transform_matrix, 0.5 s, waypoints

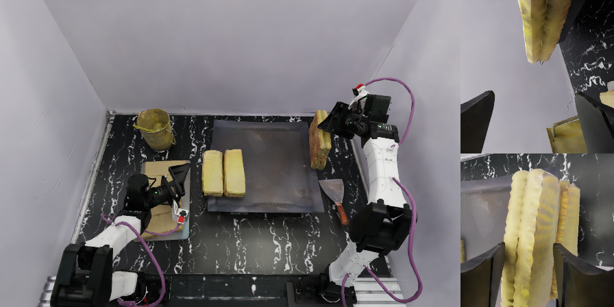R 491 -330 262, 75 25 -61, 0 -92 -39, 51. L 351 164 159, 52 -82 -24, -4 26 -97, 87. Camera -82 31 985, 53 -2 -85, 0 -100 3
right matrix: 0.661 -0.005 0.750 0.491 -0.294 -0.922 0.253 -0.330 0.690 -0.388 -0.610 0.262; gripper: 0.051
left matrix: -0.852 -0.036 0.523 0.351 -0.513 0.258 -0.819 0.164 -0.105 -0.966 -0.238 0.159; gripper: 0.087

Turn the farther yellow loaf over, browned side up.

right matrix: 0.712 -0.111 0.694 0.493 -0.236 -0.968 0.088 -0.346 0.662 -0.226 -0.715 0.242; gripper: 0.040
left matrix: -0.852 -0.034 0.522 0.351 -0.512 0.258 -0.819 0.164 -0.106 -0.966 -0.237 0.159; gripper: 0.088
